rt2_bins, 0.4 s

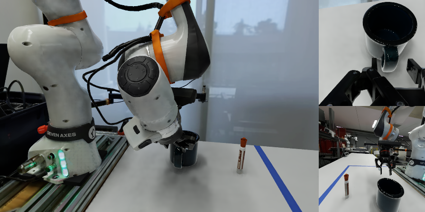R 287 65 98, 14 69 -71, 98 -20 0, 52. Camera 331 -485 385, -16 95 -28, 99 17 1

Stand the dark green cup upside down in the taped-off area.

0 130 139 107 129 127 127 122
